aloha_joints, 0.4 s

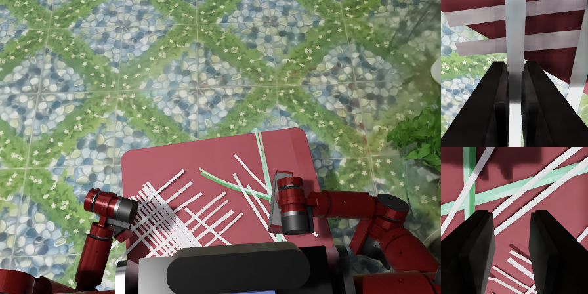R joints 139 -94 14 97 49 -108 11, 261 -147 120, 0 -1 -100, -98 20 0, 22. L joints -77 -106 119 -113 22 109 35, 277 329 18, -1 2 -100, -81 -58 0, 7. Camera 13 19 1246, 38 -2 -93, -6 -100 -1
[-1.351, -1.853, 2.085, -1.978, 0.385, 1.907, 0.610, 0.08, 2.425, -1.647, 0.244, 1.689, 0.857, -1.885, 0.192, 0.29]

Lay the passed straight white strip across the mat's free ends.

[-1.357, -1.854, 2.076, -1.960, 0.378, 1.900, 0.611, 0.28, 2.425, -1.647, 0.244, 1.689, 0.857, -1.885, 0.192, 0.28]
